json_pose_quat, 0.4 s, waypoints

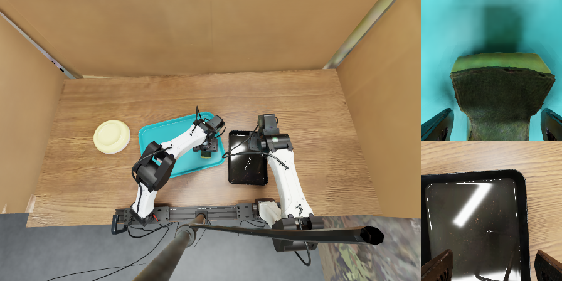R 281 -254 164, 35 -7 -93, -17 -99 1, 63. L 301 -22 24, 0 0 -100, -7 -100 0, 64. Camera 23 -49 940, 33 0 -94, -3 -100 -2
{"right": {"position": [0.281, -0.254, 0.164], "rotation": [0.021, 0.980, -0.081, 0.181], "gripper": 0.063}, "left": {"position": [0.301, -0.022, 0.024], "rotation": [0.001, -0.999, 0.033, 0.002], "gripper": 0.064}}

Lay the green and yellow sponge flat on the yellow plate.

{"right": {"position": [0.282, -0.255, 0.163], "rotation": [0.020, 0.980, -0.082, 0.180]}, "left": {"position": [0.300, -0.019, 0.020], "rotation": [0.005, -0.999, 0.034, 0.003], "gripper": 0.035}}
